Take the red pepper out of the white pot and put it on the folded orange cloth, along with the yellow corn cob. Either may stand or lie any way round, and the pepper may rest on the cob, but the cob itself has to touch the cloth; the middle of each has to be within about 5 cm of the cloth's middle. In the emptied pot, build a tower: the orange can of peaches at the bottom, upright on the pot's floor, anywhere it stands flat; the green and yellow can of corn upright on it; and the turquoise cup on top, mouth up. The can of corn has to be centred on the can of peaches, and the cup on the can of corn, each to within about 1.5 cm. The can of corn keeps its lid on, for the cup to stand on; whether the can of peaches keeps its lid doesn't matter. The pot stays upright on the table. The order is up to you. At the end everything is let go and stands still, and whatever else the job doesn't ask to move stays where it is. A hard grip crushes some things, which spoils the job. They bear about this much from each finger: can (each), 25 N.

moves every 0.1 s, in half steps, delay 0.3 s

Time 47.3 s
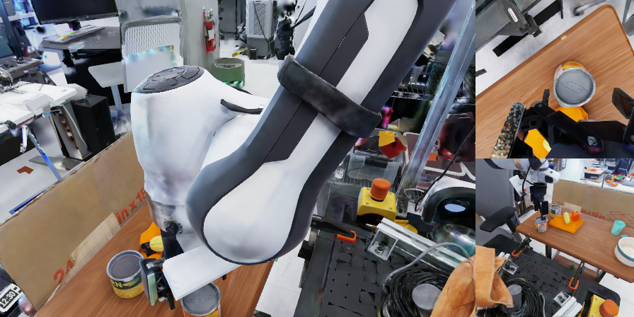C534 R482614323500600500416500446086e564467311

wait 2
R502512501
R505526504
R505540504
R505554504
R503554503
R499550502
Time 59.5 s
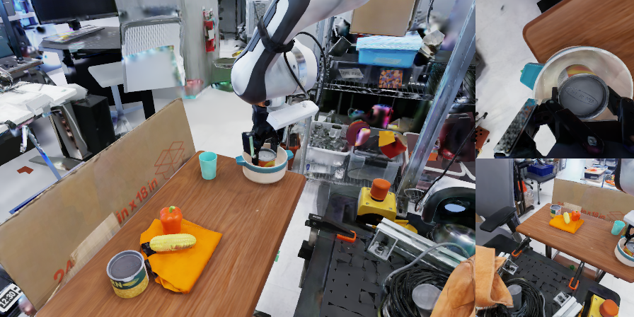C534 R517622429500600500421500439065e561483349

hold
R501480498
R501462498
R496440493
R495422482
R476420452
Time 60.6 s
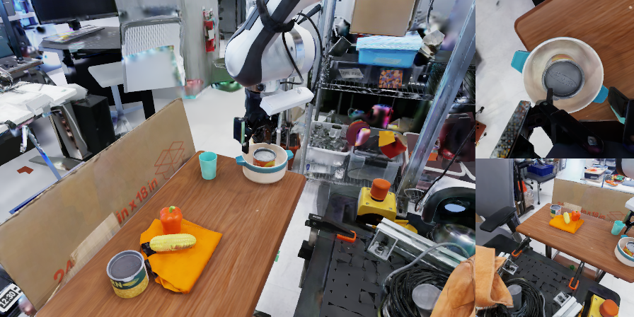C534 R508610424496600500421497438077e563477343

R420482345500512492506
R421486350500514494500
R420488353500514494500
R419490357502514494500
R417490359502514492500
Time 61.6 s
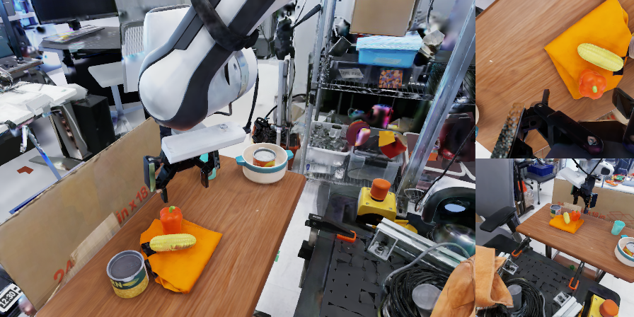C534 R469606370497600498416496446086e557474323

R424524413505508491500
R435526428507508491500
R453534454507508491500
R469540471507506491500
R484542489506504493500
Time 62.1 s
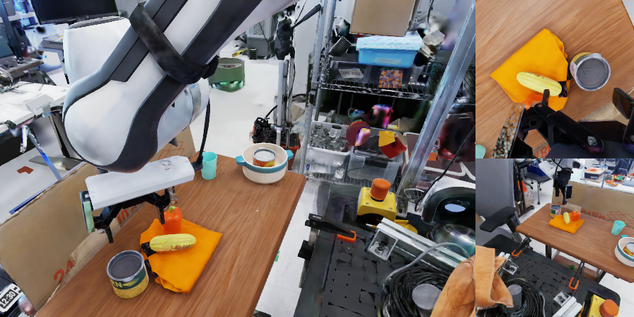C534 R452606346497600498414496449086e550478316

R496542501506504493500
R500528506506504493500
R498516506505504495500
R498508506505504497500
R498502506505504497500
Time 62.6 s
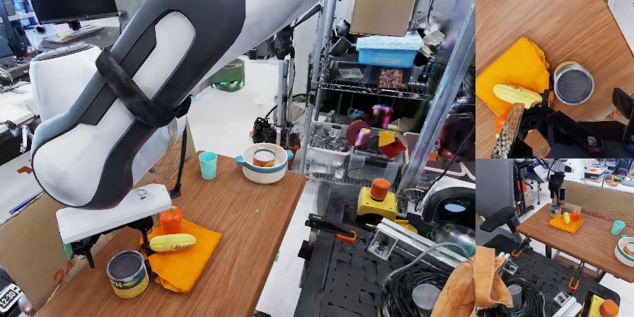C534 R447613340498600498413498450086e545484313

R500502506505504497500
R500502506505504497500
R503504505505504497500
R503504505
R503502503
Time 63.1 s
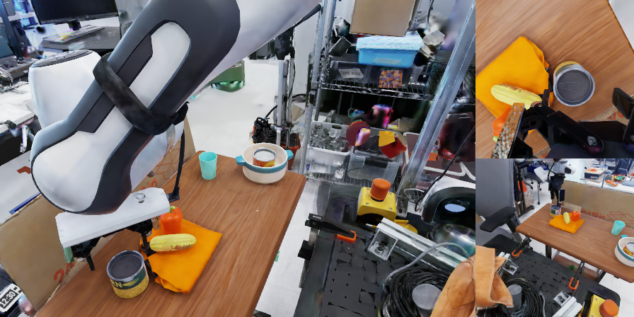C534 R446614340499600499413498451086e544485313

hold
hold
hold
hold
hold
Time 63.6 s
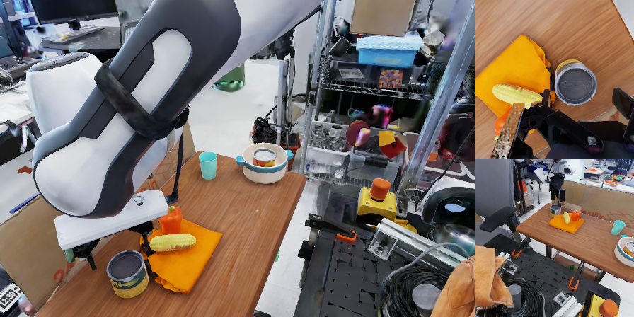C534 R446615341499600500412500452086e543486313

hold
hold
hold
R502514499
R502530499
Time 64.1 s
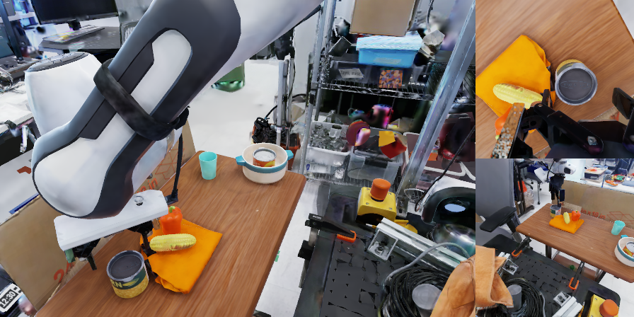C534 R447615341500600501412500452086e543486313

R502544499
R500554500
R496552501
R492546500
R488530499
R487518496496500505500
R487508496496500505500
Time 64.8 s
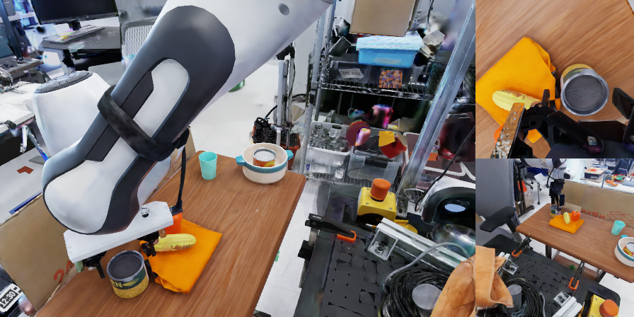C534 R449622341503600502412503452086e541488313

R487504494496500505500
R487502494496500505500
R489504495496500505500
R491504495496500505500
R495506496
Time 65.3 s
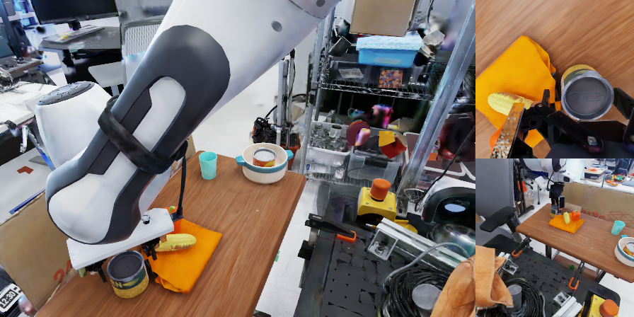C534 R449624341502600502412503452086e540490313

R498504499
hold
hold
hold
hold
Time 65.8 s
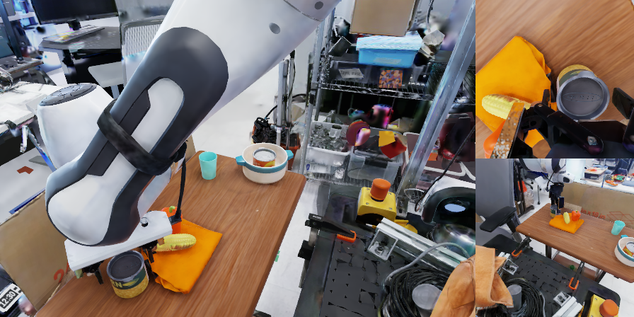C534 R447624341500600501412501453086e540491313

hold
hold
hold
hold
R502498499500500500479
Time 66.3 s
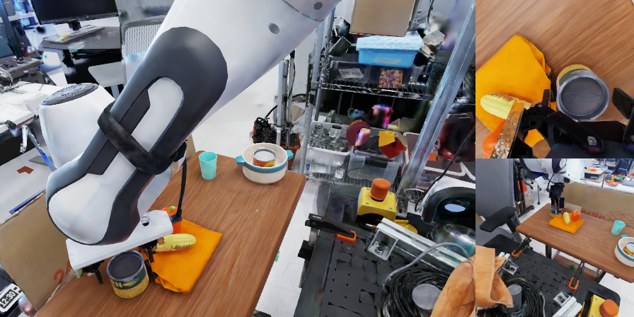C534 R447624341500600500412500452086e540491314

R502498499500500500479
R502498499500500500483
R502498499500500500493
R502482499
R502466499
R502442499
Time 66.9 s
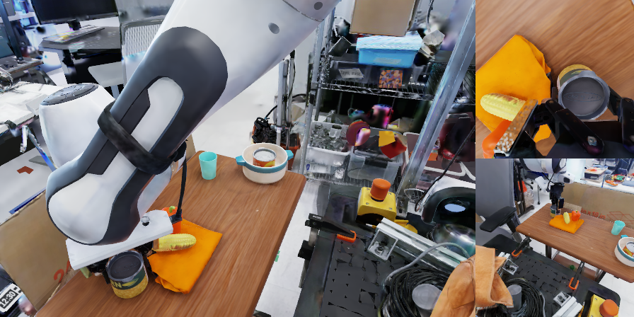C534 R447624341500600500412500452065e540490314

R504420499
R511416499
R516418500
R520444501
R522466504502500494500
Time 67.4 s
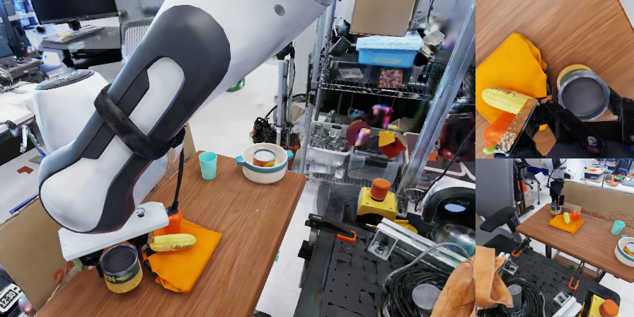C534 R445617340498600500412498452065e542488314

R522486504504500493500
R519496505504500493500
R517496505504500493500
R515494504504500493500
R511494505504500495500
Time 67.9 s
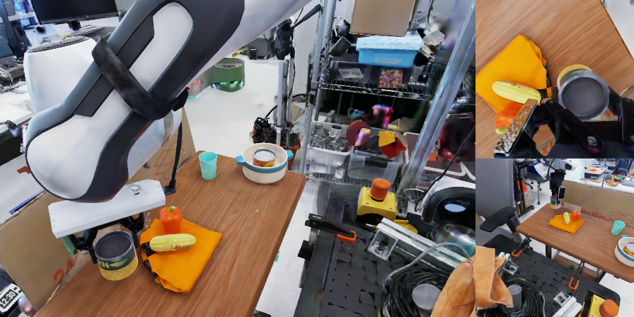C534 R445610340497600498412497452065e545484314

R507492504
R503494503
R502496501
hold
hold
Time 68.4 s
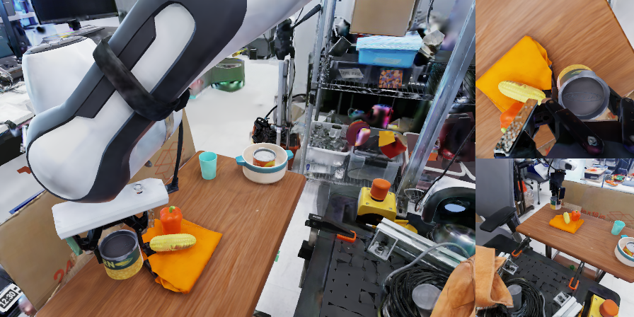C534 R447610341500600500413500451065e545483313

hold
hold
hold
hold
R498482499
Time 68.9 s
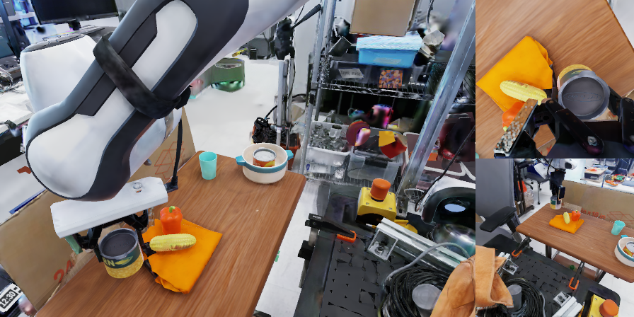C534 R447610341500600500412500452065e546483313

R498464499
R506444508
R512430516
R537432547
R561440573
R589458606
R610470626
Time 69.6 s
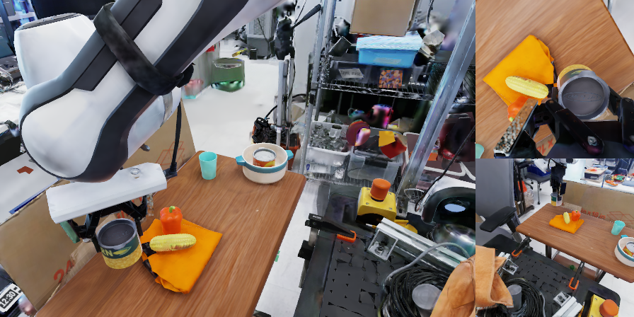C534 R448601343500600500412500453065e549479314

R620480637498494501500
R621486639499494502500
R617490638499494504500
R614494637500492506500
R610496636500492506500
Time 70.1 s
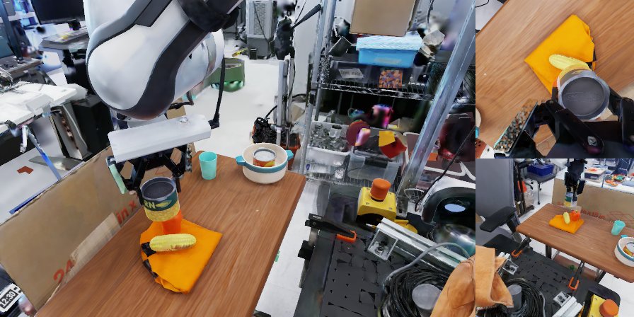C534 R465596364502600501411502455065e557473319

R607496638500492506500
R605498639500494506500
R602498640500494506500
R598504641500494508500
R596508641500494508500
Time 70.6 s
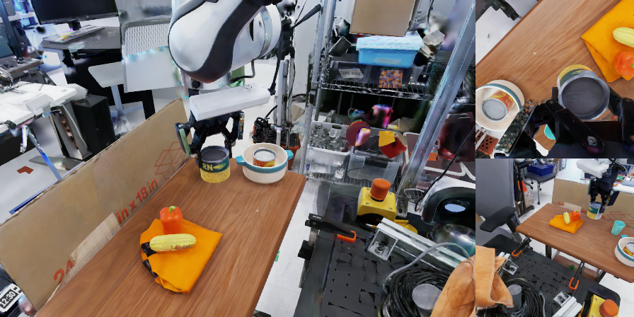C534 R491595393503600500411503454065e566468327

R584516631500494508500
R574526624500496508500
R552542606502496507500
R533554592502494507500
R508562569503494505500
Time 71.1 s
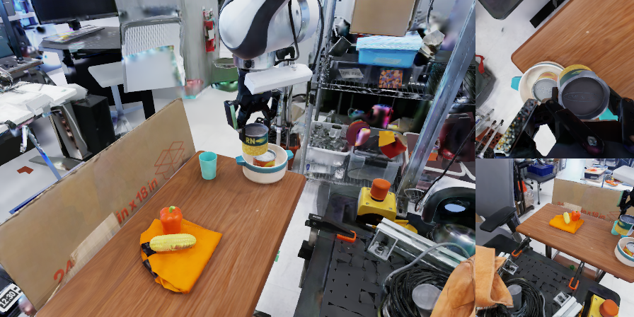C534 R513595417503600499411502454065e570469335

R489564549503494505500
R478558535503496505500
R472552527502496507500
R474536526502496507500
R476522527502496507500
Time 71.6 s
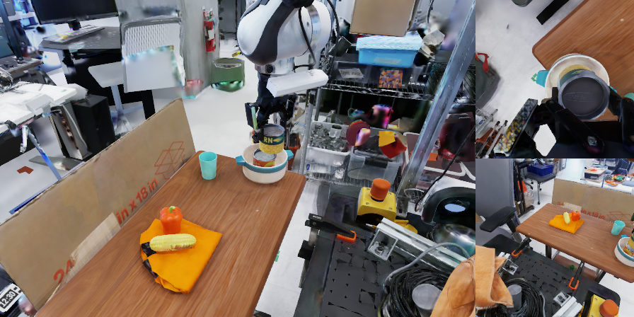C534 R521603426503600499411502454065e569472340

R480512528502496507500
R480508528504496507500
R480508526502496507500
R481508524502496507500
R484510520502496507500
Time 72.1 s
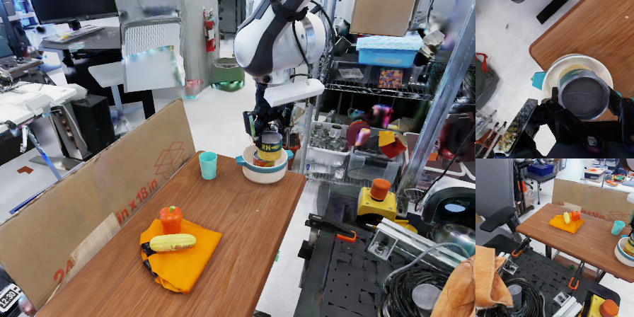C534 R520607426503600499412502453065e566474342

R489508516
R493506509
R497502503
hold
hold
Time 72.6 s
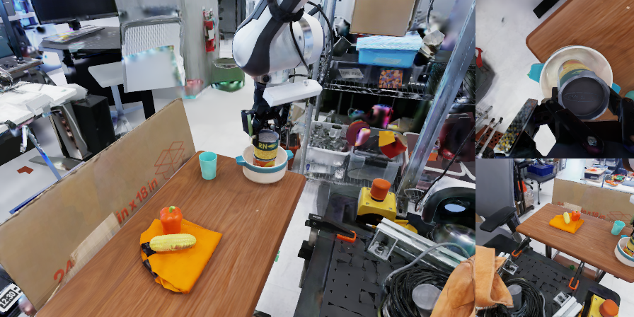C534 R518608429500600500412500452065e565475343

R501498498
R501498496
R501498496
R501498496
R501498496
R501498496
R501498496
R501498496500502500518
R501498496500502500518
R501498496500502500514
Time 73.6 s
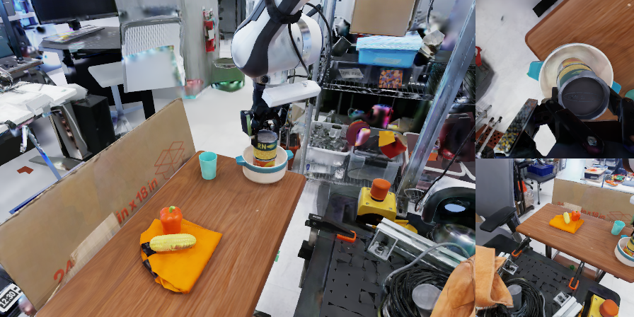C534 R517609429500600500413500452065e565476344

R501496496500500500505
R501478496
R501458496
R489440495
R480426490499498498500
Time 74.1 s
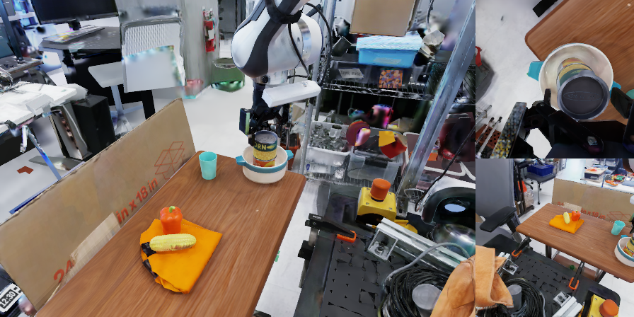C534 R517608429500600500412500452083e565476343

R440434484497490495500
R403446482498482493500
R367472480500472492492
R346498480500464492492
R356536489501464490495
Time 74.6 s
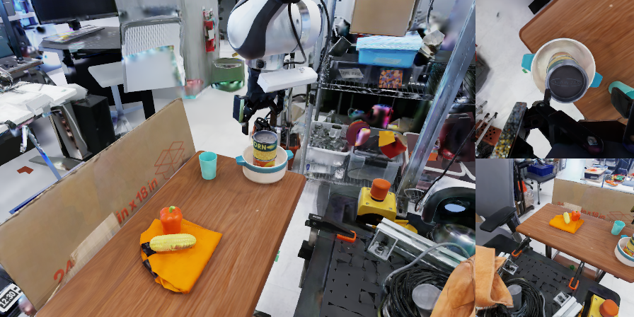C534 R509597427496600500415497448083e566474341

R371568500501466488500
R413592513503472488500
R442604521503476488500
R470590525503484490500
R484572527504490493500
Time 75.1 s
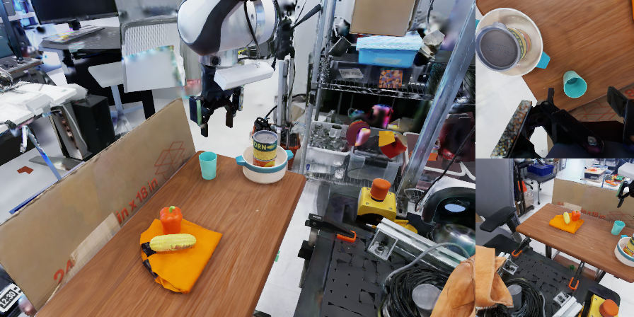C534 R482599420496600499427496432075e558480341

R491546526504494495500
R494524521503494497500
R495512519
R495508517
R498508516
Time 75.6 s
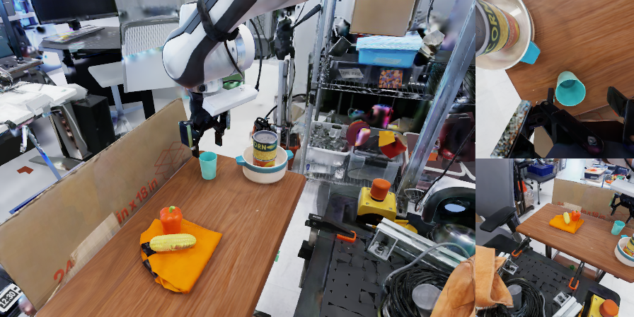C534 R479611421499600499430499429075e551489344

R500510515
R501512513
R502510509
R501508504
hold
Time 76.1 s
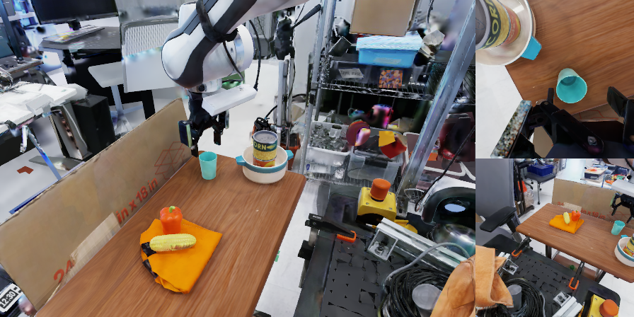C534 R478611422499600500431499428075e551490345

hold
R501496498
R502496499
R503496497
R503496497
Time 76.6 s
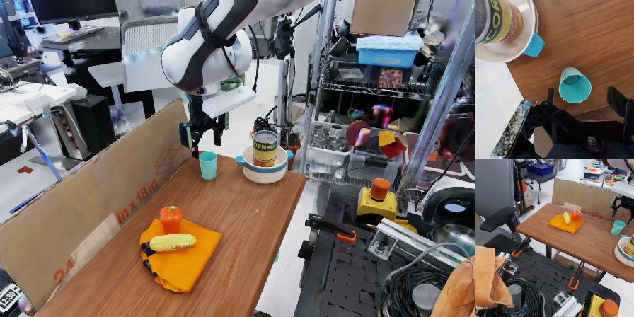C534 R478612424500600501432501427075e550491346

R503498497
R503496497
R502496499
R502496499
R502496499
R501512504
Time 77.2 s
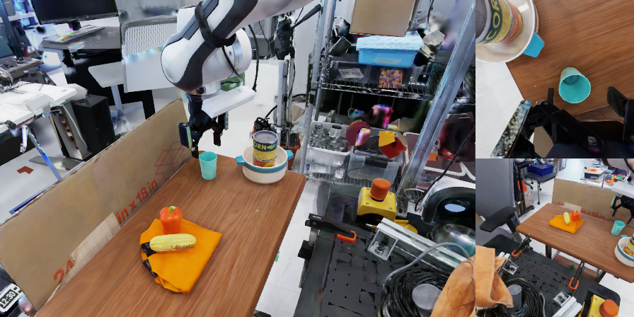C534 R478612424500600500432500427075e550492346

R502526509
R499542510
R497558510
R493560509
R489556509
R485540510
R485526510
R485516510503500505500
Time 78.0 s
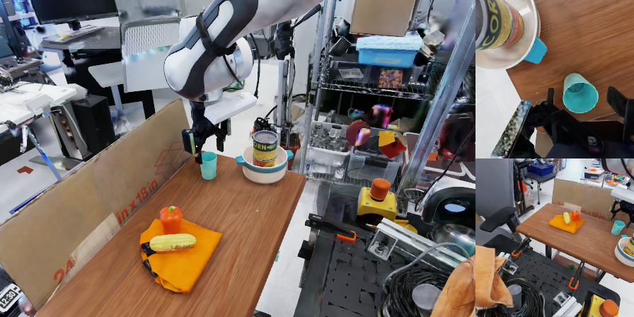C534 R480619424502600499432501427075e549494347

R485510508502500507500
R485510508502500507500
R488512507
R490512506
R493510502
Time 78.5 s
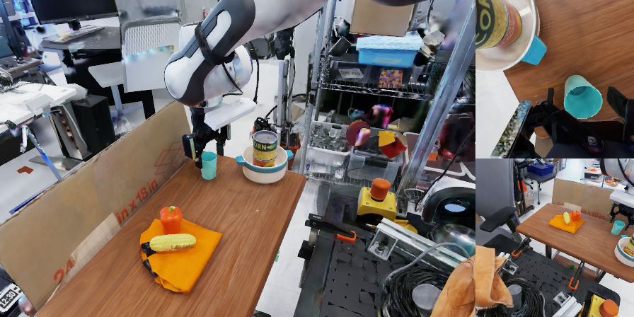C534 R480620424502600500432501427075e548496348

R494506500
R496502501
hold
hold
hold
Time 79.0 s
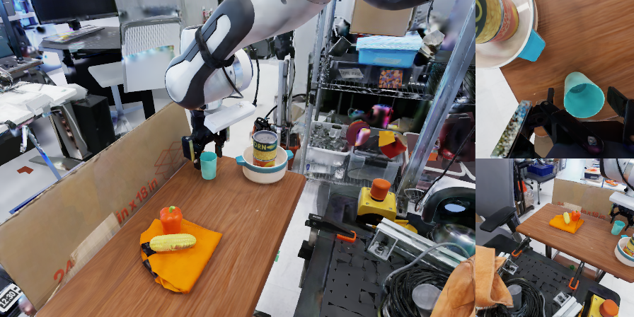C534 R479622425500600500432500427075e548497348

hold
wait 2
R502500499499500498460
R502500499499500498460
R502498499499500498460
R502498499499500498469
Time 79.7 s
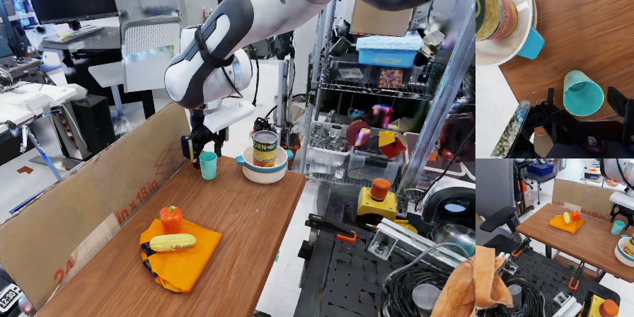C534 R478622425499600500432500427072e548497349

R502480499499500498479
R502464499499500498482
R504428499501500498482
R511396499501502498482
R523360498
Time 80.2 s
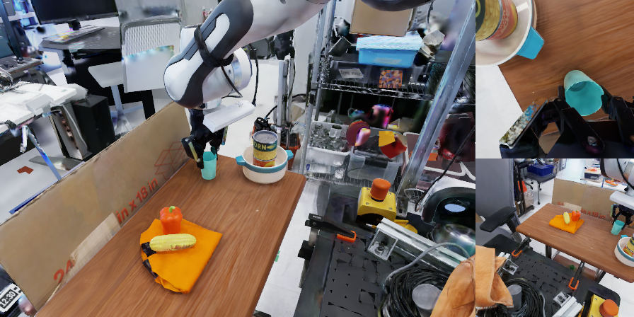C534 R478621425500600500432500427049e549496348

R536336496
R554340494
R569354490
R591386488
R608414486
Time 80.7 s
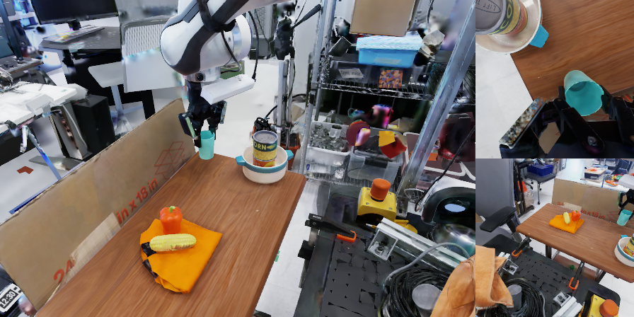C534 R478600428498600499431498427049e553488346

R628448486
R642470487
R649488487
R648498491
R627508490
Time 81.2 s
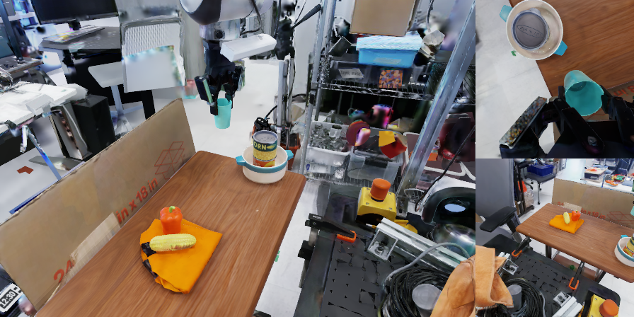C534 R493584430500600499431499428049e563476342

R607516488
R569524484
R542532483504496501490
R521532485506496502490
R512530487
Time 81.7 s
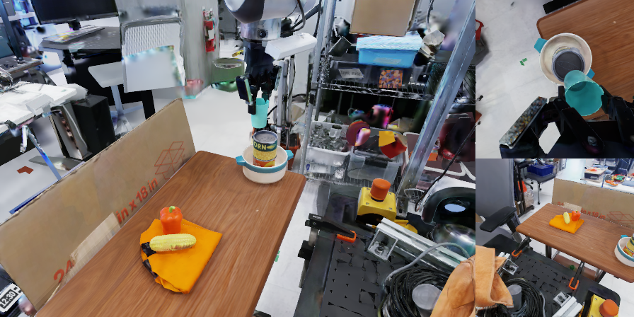C534 R514586431500600498430499428049e571470341

R507520489
R504512493
R504506495
R503504497
R503502497
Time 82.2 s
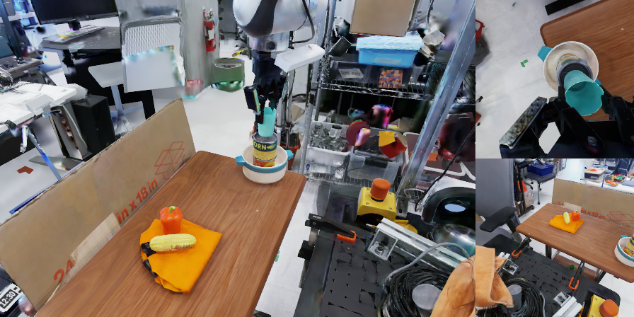C534 R517591430500600499431499427049e572470340

R503502497
R504502495
R504500495
R504496495
R504494495
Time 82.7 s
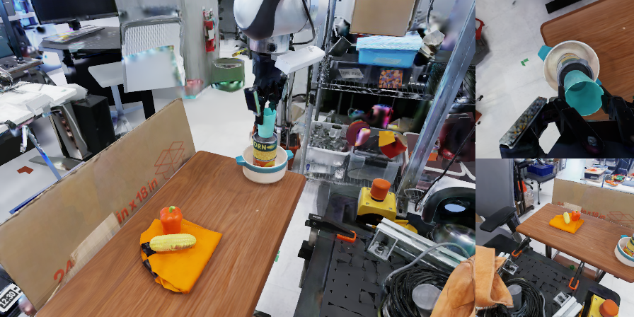C534 R517592430500600500431500427049e572470340

R504494495
R503494497
R502496499
hold
hold
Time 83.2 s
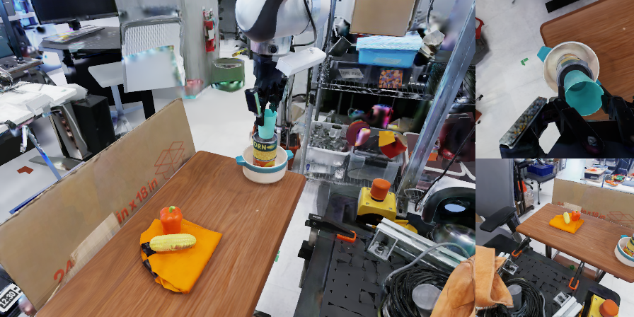C534 R517592429499600500432500427049e573469340

hold
hold
R498500501500502500521
R498500501500502500521
R499500502500502500520
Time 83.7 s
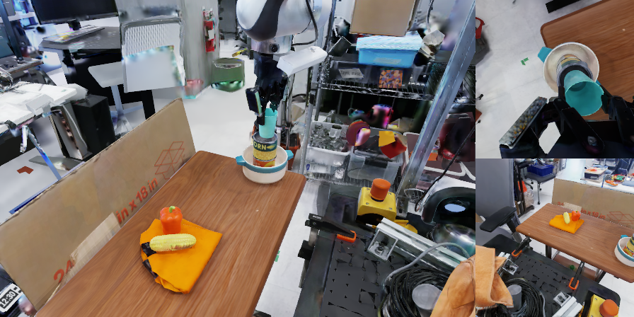C534 R517592429500600500432500427049e573469340

R499500502500502500511
R499484502
R499468502
R500438500
R502412499
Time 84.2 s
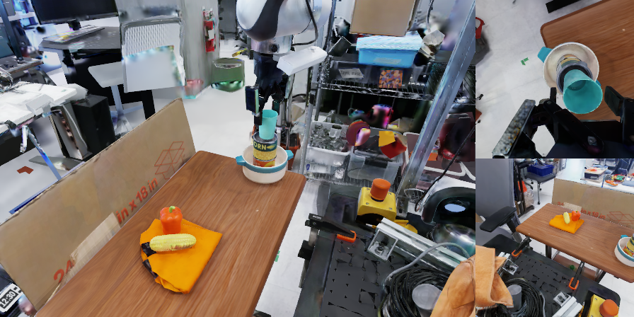C534 R517591429499600500432500427070e574468339

R510404486
R519406476
R526428468
R529452462
R526476468495502496500
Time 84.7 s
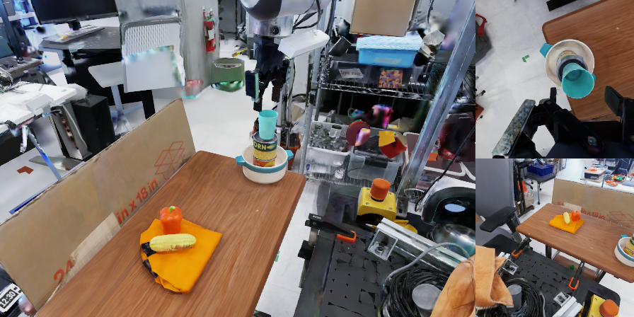C534 R517579429498600502432500426070e578465336

R520492474495502496500
R513500483
R509502490
R508500492
R508498494
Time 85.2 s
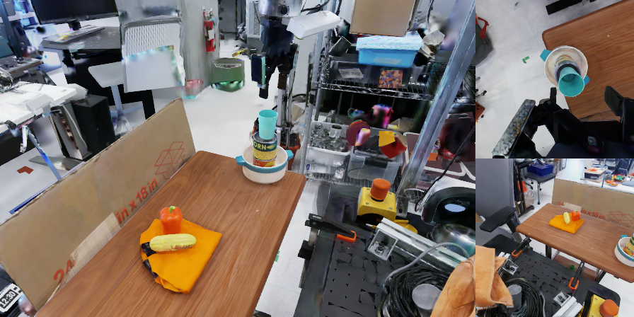C534 R520573425498600501432500426070e583462333

R505498495
R503498497
hold
hold
hold
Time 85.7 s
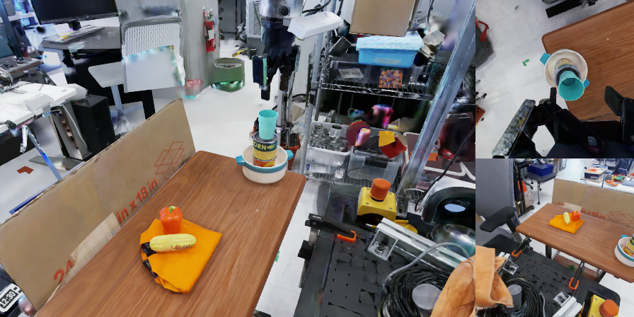C534 R521573424500600500432500427070e584462332

hold
hold
hold
hold
hold
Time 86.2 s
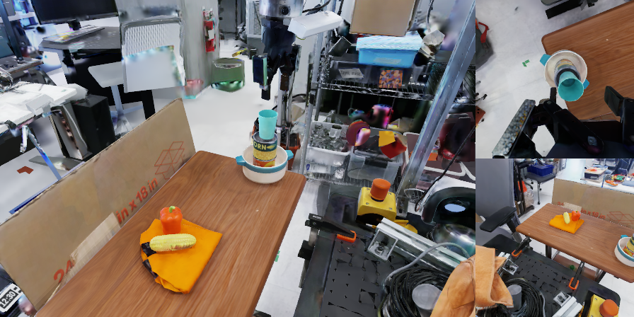C534 R521573424500600500431500427070e584462332

hold
hold
hold
hold
hold
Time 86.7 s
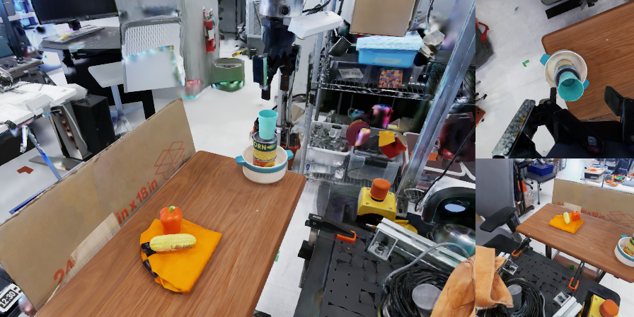C534 R521573424500600500431500427070e584462332

hold
hold
hold
hold
hold
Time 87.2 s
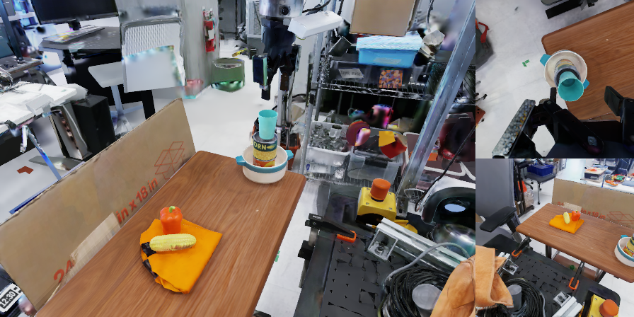C534 R521573424500600500431500427070e584462332

done
